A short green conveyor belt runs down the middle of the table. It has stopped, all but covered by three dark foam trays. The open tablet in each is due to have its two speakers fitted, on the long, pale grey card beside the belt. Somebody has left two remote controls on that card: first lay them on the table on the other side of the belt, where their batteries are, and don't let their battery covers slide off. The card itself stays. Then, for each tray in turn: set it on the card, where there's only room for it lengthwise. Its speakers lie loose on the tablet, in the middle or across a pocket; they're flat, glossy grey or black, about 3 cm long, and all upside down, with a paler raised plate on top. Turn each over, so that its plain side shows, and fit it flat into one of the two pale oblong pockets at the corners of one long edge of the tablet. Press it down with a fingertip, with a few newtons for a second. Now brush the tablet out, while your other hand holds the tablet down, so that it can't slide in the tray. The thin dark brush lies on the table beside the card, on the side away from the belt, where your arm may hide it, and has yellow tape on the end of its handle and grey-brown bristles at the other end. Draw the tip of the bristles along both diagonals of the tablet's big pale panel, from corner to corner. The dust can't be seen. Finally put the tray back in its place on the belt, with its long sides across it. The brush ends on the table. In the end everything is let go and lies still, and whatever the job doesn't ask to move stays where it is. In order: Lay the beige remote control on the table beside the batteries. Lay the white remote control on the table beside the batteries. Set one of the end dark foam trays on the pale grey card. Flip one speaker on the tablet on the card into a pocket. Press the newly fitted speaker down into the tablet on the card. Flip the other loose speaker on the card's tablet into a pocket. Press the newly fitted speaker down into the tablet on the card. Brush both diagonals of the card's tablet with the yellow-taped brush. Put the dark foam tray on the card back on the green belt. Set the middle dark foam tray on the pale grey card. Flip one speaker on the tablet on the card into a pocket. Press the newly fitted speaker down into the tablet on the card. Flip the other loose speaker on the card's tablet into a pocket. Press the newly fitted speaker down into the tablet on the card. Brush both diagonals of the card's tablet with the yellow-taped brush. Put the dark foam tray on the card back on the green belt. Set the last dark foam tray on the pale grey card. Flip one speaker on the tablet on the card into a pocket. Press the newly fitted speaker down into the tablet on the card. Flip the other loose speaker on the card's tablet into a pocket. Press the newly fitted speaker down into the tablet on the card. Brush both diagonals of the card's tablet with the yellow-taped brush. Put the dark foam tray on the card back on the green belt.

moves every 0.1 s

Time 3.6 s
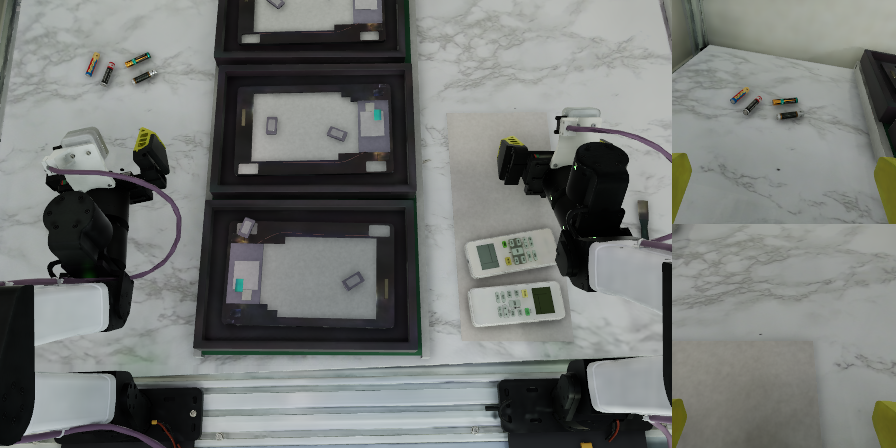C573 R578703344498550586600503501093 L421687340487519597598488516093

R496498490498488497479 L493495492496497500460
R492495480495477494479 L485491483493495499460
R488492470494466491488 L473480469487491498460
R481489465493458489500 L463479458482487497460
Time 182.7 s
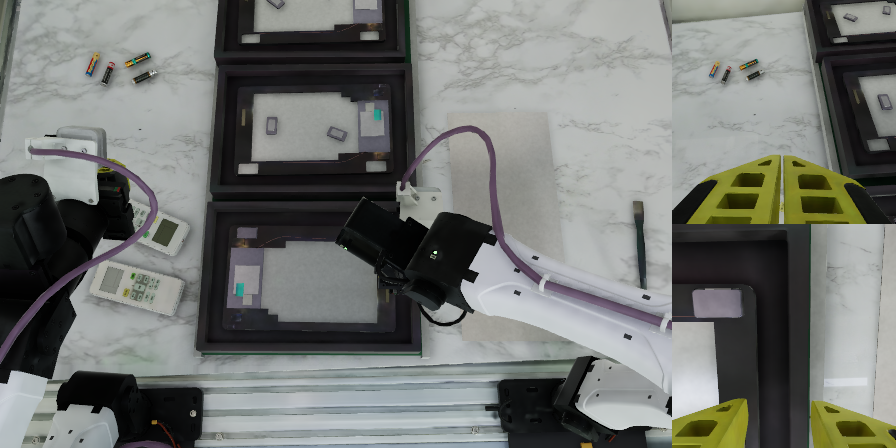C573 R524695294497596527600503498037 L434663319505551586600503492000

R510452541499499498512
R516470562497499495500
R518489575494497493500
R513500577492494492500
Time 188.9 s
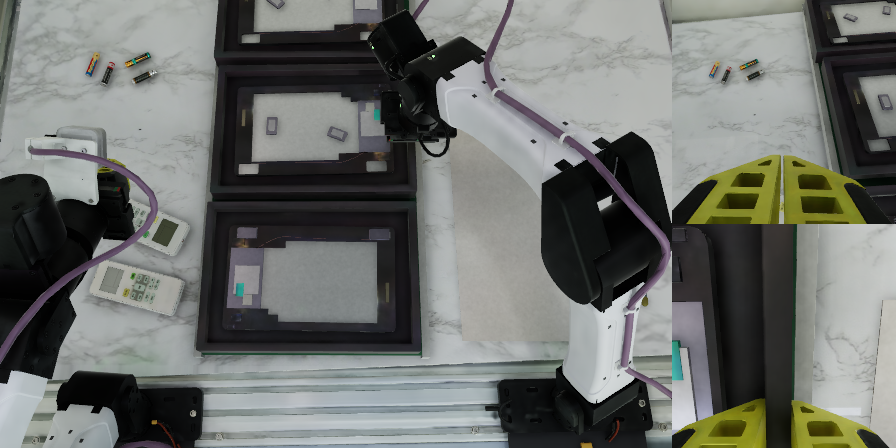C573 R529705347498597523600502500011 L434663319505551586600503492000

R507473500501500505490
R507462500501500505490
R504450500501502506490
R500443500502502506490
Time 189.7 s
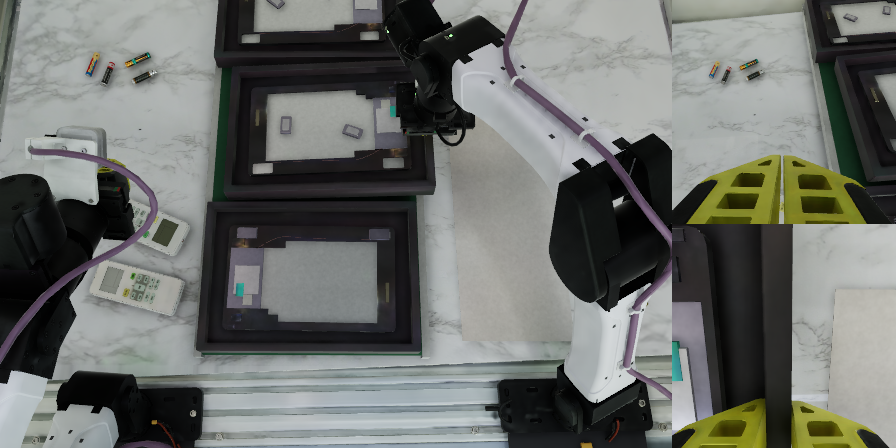C573 R535700346502598518600497500011 L434663319505551586600503492000

R488458505507501510490
R487458507508501510490
R487458507508501510490
R487461507508500510490
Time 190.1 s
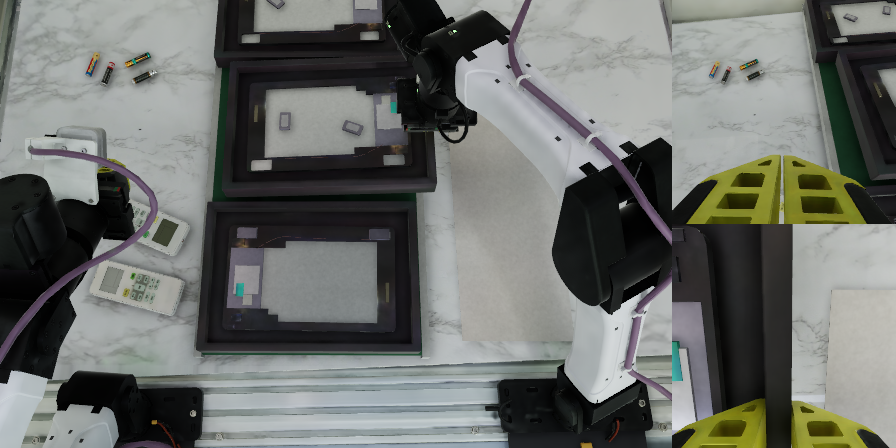C573 R534695346501598520600499501011 L434663319505551586600503492000

R488470506506500509490
R491485502503500506490
R495500500500501503490
R499508499
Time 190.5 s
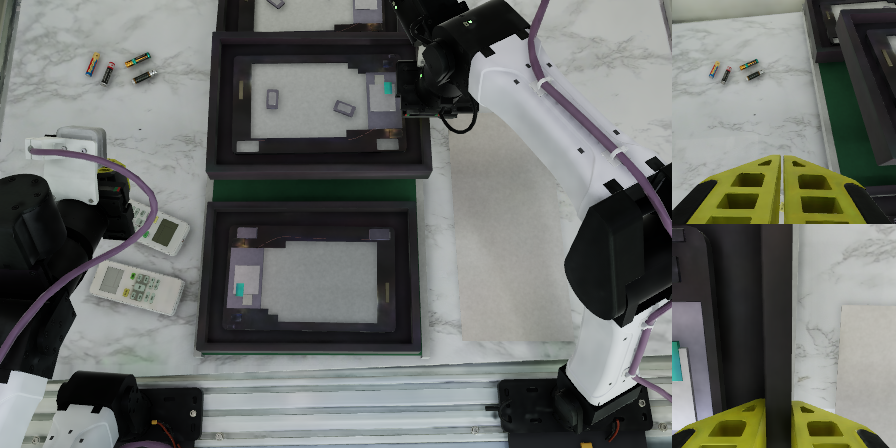C573 R532687348493596526600506501011 L434663319505551586600503492000

R500509499
R500509499
R500508499
R500508499
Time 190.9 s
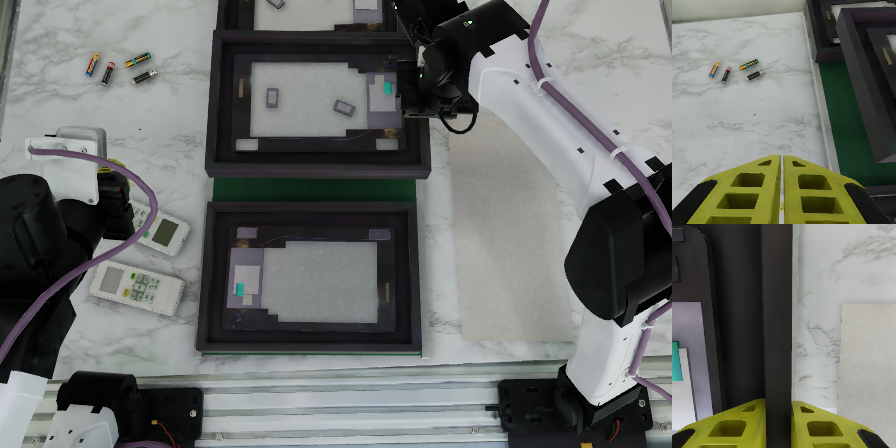C573 R532687348493597525600507500011 L434663319505551586600503492000

R500508500
R500507500
R499505502
R499504502
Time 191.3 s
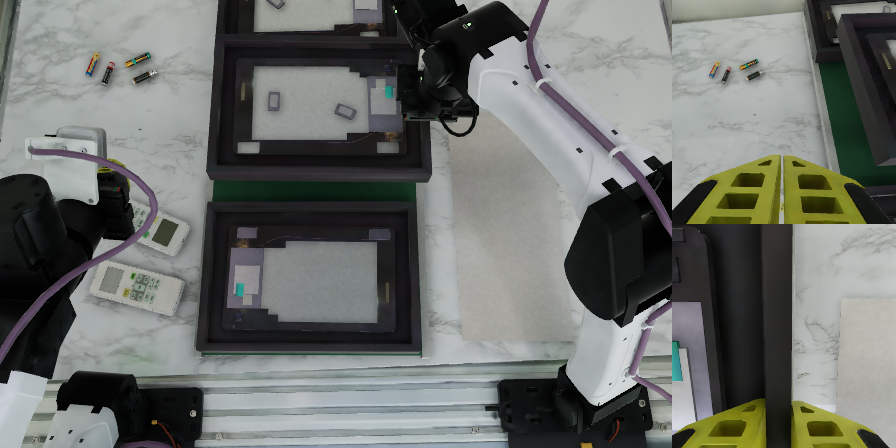C573 R532688347494597524600506500011 L434663319505551586600503492000

R499502503
R499502503
R499502503
R499502502
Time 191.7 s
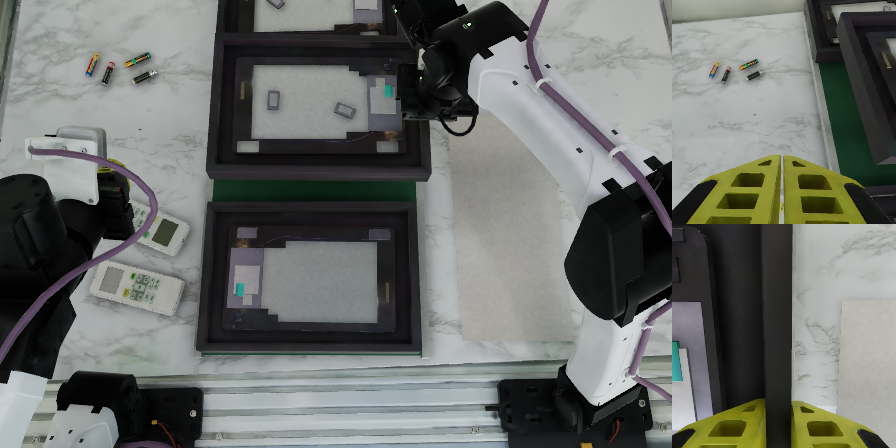C573 R532688347494597525600507500011 L434663319505551586600503492000

R500503502
R500502501
R500502501
R512495500500498500490
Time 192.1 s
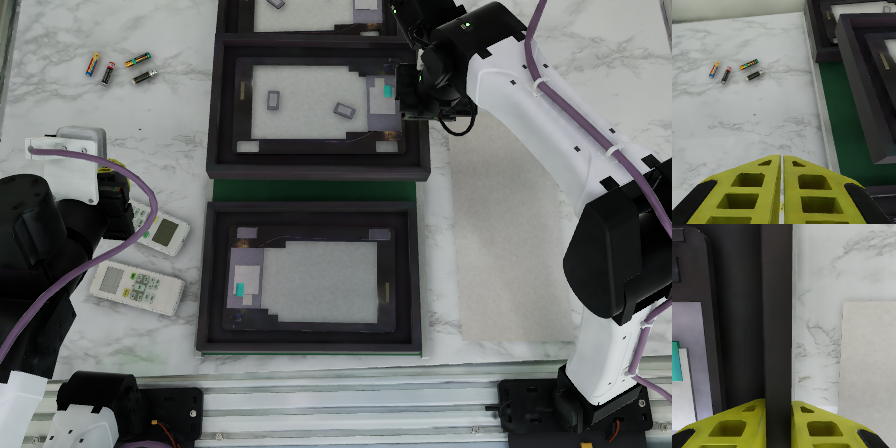C573 R532689347494597525600506500011 L434663319505551586600503492000

R525488500500496500490
R539480499500493500490
R549472497500491500490
R542469493501484501490
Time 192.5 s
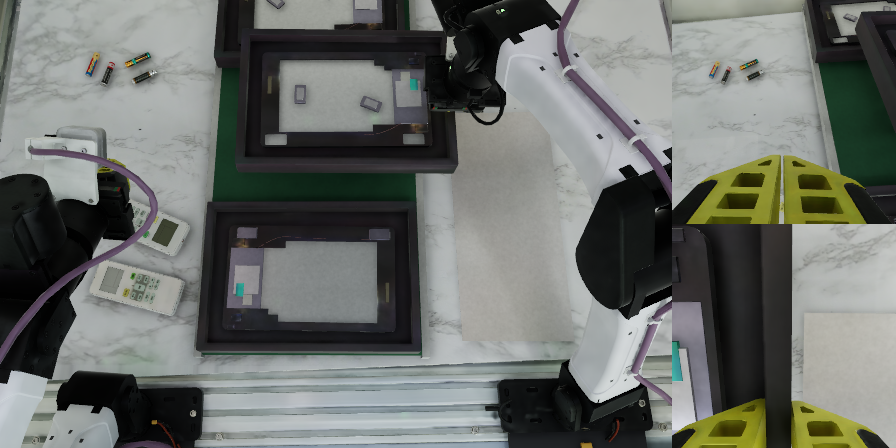C573 R543689351494597523600506501011 L434663319505551586600503492000

R532467488501478502490
R518471485501471502490
R511477483499468502490
R508482482498467502490
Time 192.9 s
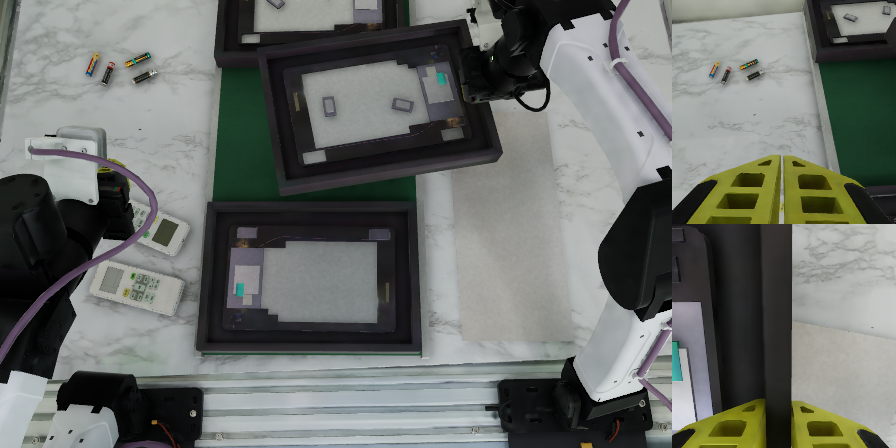C573 R551686352490597523598506521011 L434663319505551586600503492000

R506482483498467502490
R508481486499468502490
R507480488499468502490
R506483487498468503490
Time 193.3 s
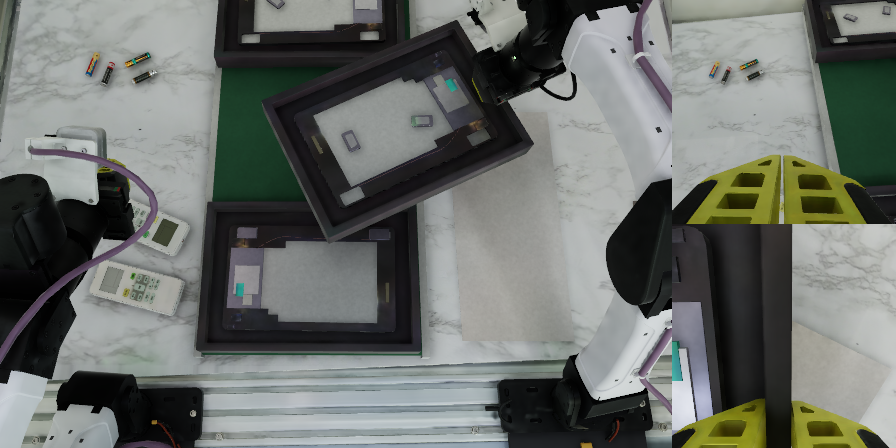C573 R555684352485597521590504543011 L434663319505551586600503492000

R505489485496468503490
R505496483494468502490
R504502481492468502490
R504504480491468502490
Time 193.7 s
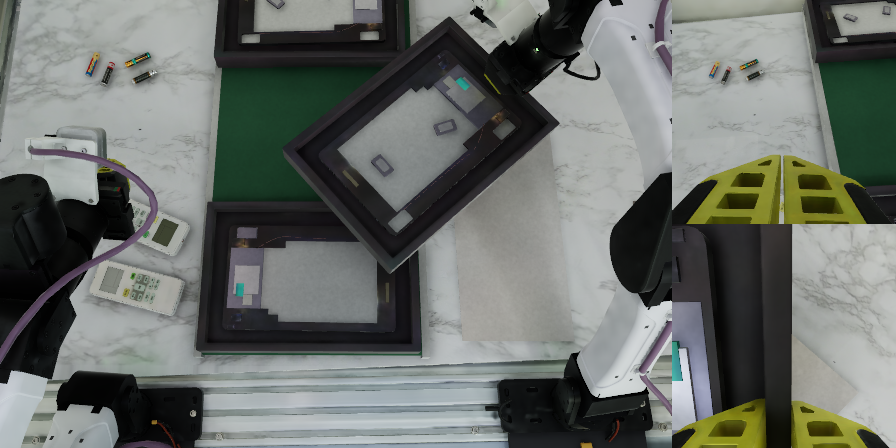C573 R558681355480596520573501568011 L434663319505551586600503492000

R504504479491468502490
R504504478491469502490
R504504476490469502490
R503505474489469502490
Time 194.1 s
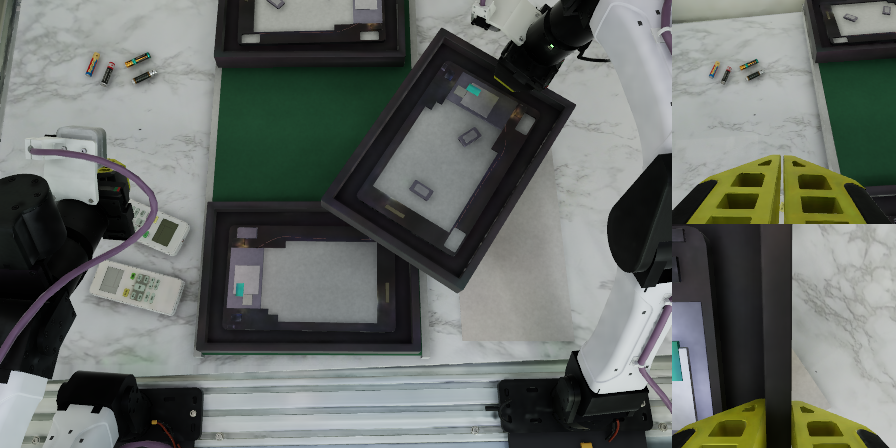C573 R561683357477596516553498585011 L434663319505551586600503492000

R504506473489469501490
R504506471488469501490
R505506470488469501490
R506507469487470501490
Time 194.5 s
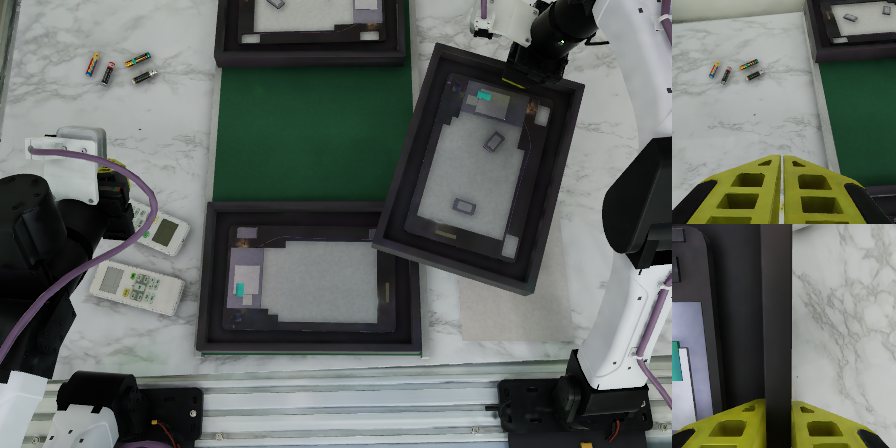C573 R563684360476596512528495596011 L434663319505551586600503492000

R507509468487470501490
R506518466486474501490
R504527465486479501490
R502530464486486501490
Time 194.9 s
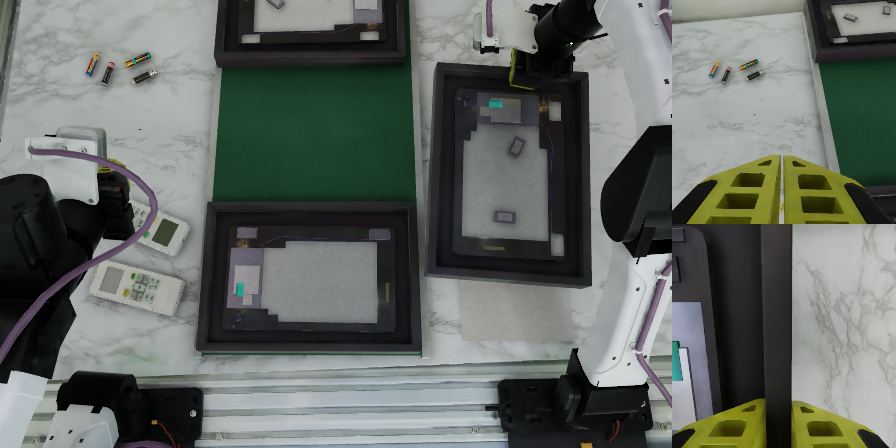C573 R565689359476597508507494600011 L434663319505551586600503492000

R500533465486491501490
R500521470488494501490
R500509474490496501490
R500502474490497501490
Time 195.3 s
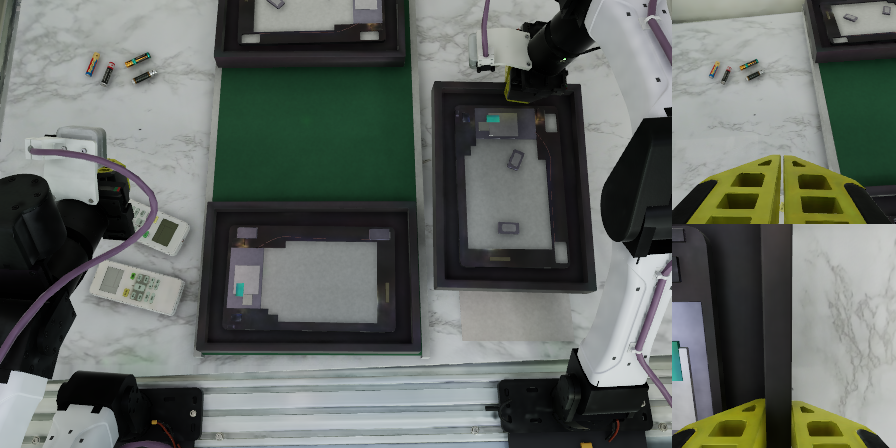C573 R565696359476597507503494600011 L434663319505551586600503492000

R500502471488497501490
R500502468486497501490
R500501467486497501490
R500502467486498501490
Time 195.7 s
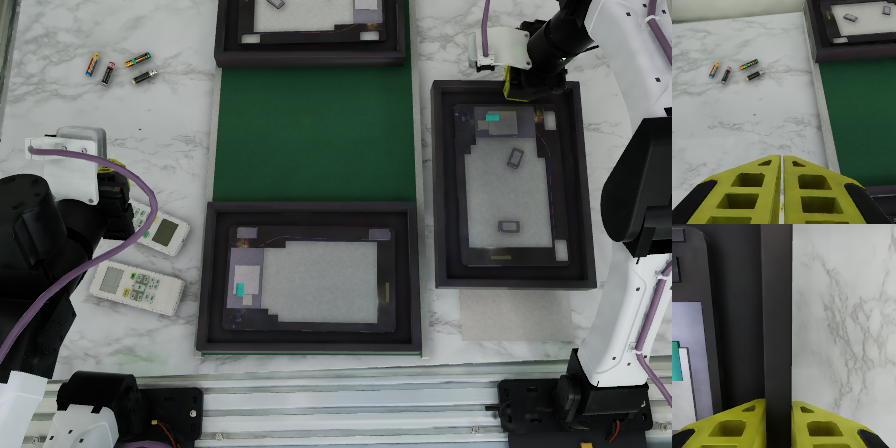C573 R564696359475597507501493600011 L434663319505551586600503492000

R501502467486499501490
R502501470487499500490
R502498474489500500490
R502497480491500500490
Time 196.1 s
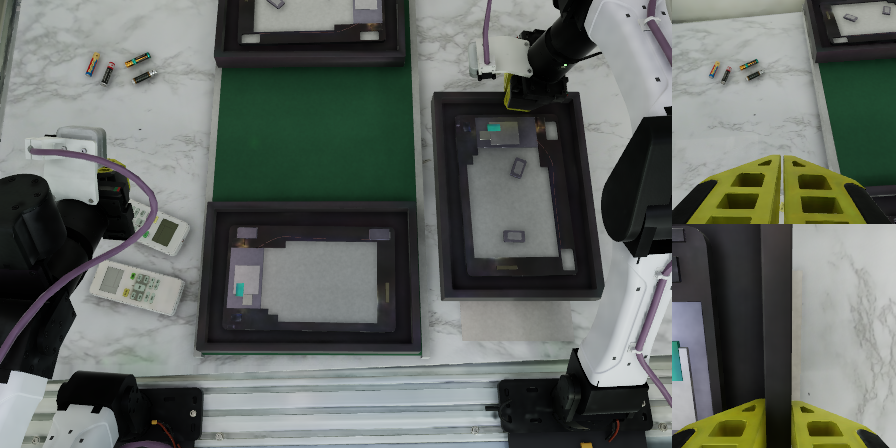C573 R565697355474597500500500600011 L434663319505551586600503492000

R501497484493500500490
R500497488495500500490
R500497492497500500490
R500497496
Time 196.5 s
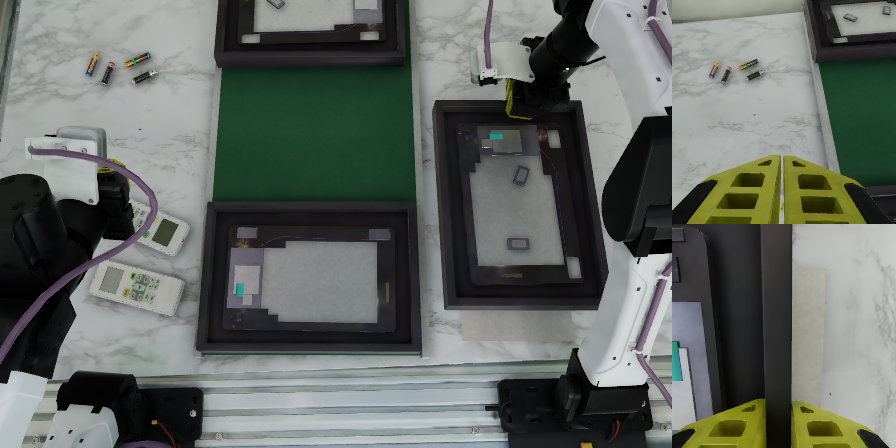C573 R565697351474597495500505600011 L434663319505551586600503492000

R500497499
R500497500
R500498501
R500498501
R500498501
R500498501
R500498501
R500498501
R500498501
R500498501
R500504502
R500510502502500500490
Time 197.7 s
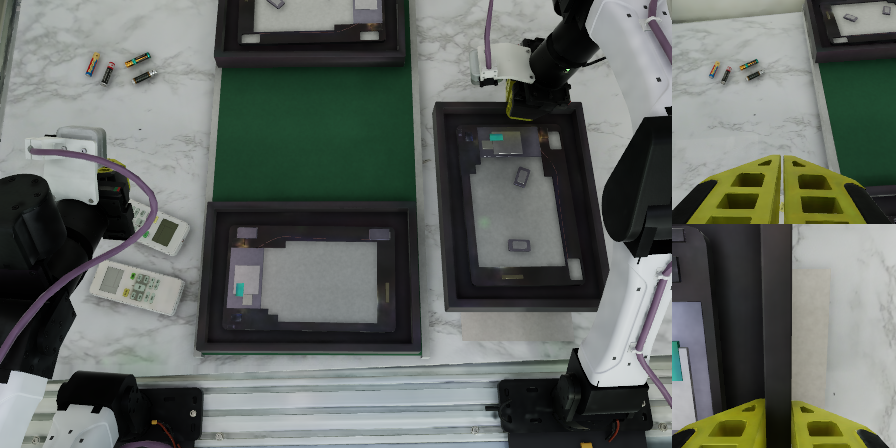C573 R565697351474596494500506600011 L434663319505551586600503492000

R500516502
R500519505503500499490
R500519509505500500490
R500518511506500500490
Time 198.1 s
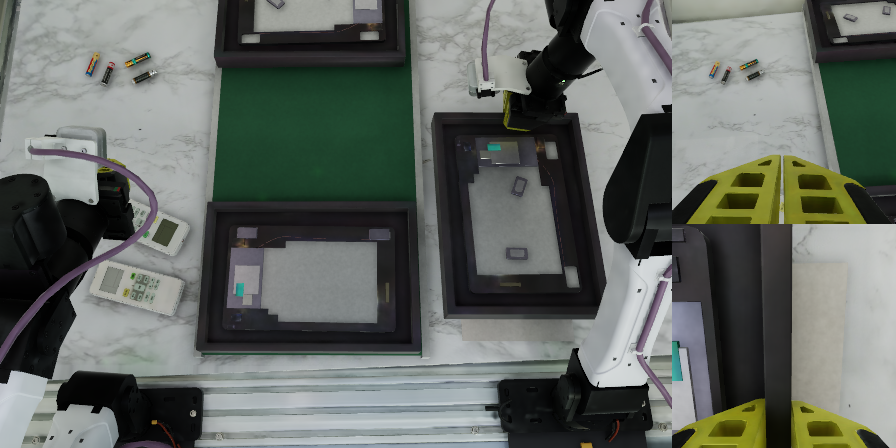C573 R565702349474596493500507600011 L434663319505551586600503492000

R500514510506500500490
R499511510506500500490
R499509510506500500490
R499509509505500500490
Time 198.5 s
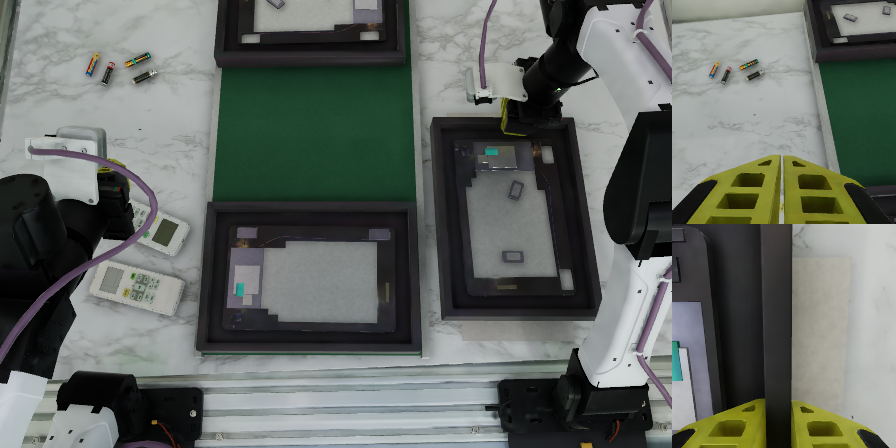C573 R565706349474597495500505600011 L434663319505551586600503492000

R499507508505500500490
R499508507504500500490
R499509506504500500490
R499507507504500500490
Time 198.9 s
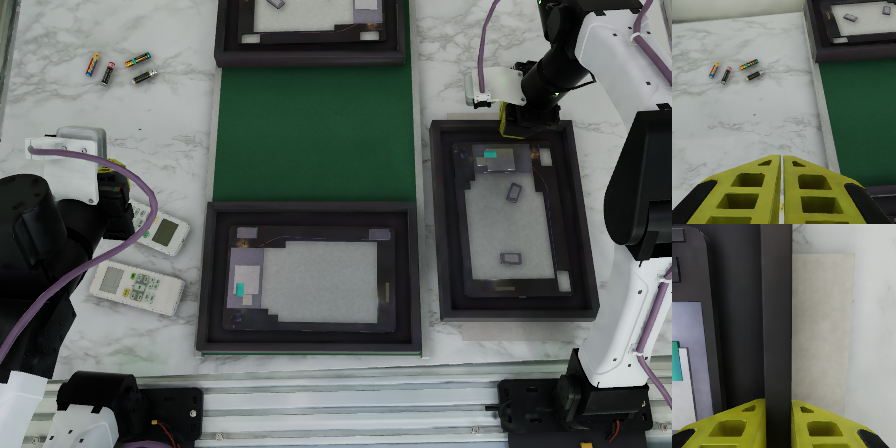C573 R565708349474597496500505600011 L434663319505551586600503492000

R499505507504500500490
R499502508504500500490
R499502507504500500490
R499502506503500500490
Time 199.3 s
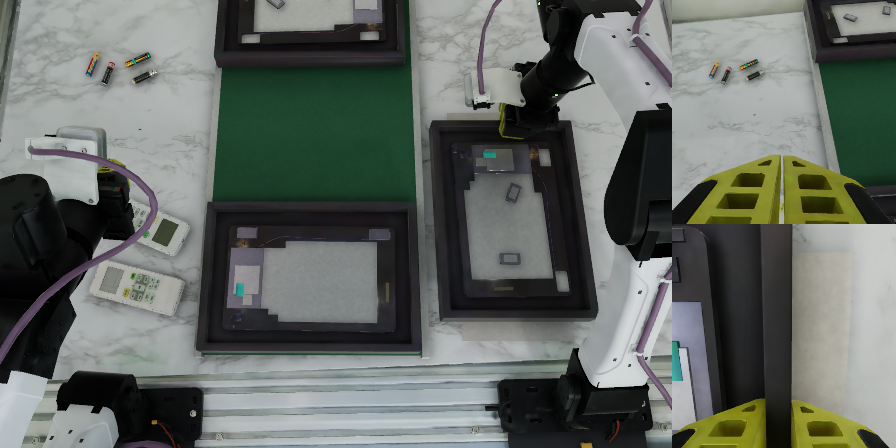C573 R565709350474597497500504600011 L434663319505551586600503492000

R499502506503500500490
R499501505
R499501504
R500501502
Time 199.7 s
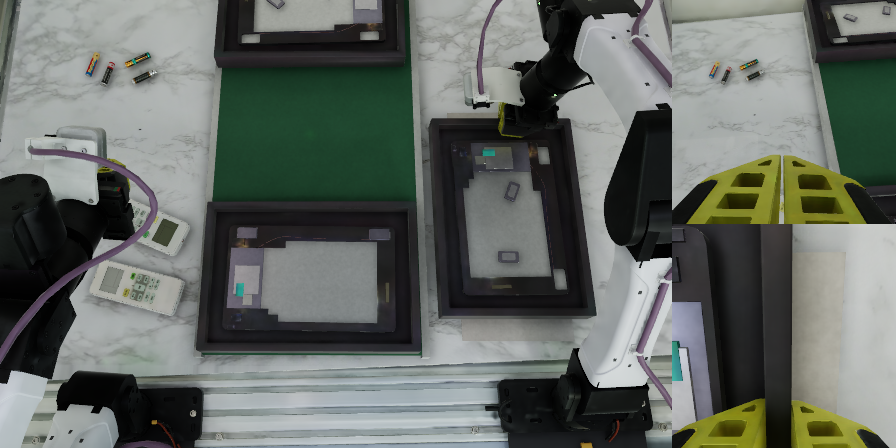C573 R565709351474597499500501600011 L434663319505551586600503492000

hold
hold
hold
hold
R500503499 L515500497497501490520
